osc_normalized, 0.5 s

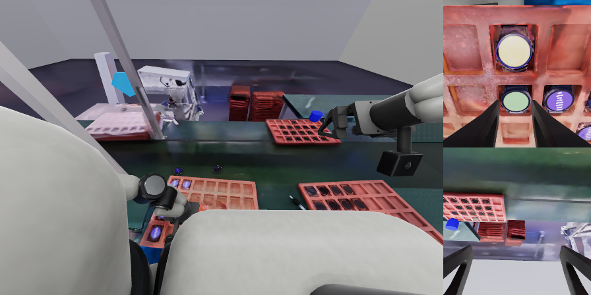R 321 -243 403, 57 0 -82, -4 100 -2, 89. L 204 188 66, 1 0 -100, 9 100 0, 33. Base. Camera 65 60 598, 70 0 -71, 0 -100 1

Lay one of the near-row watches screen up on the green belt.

[0.000, 0.000, 0.000, 0.000, 0.000, 0.000, -0.99, -0.006, 0.006, -0.086, 0.009, 0.018, 0.006, 0.27, 0.000, 0.000, 0.000]
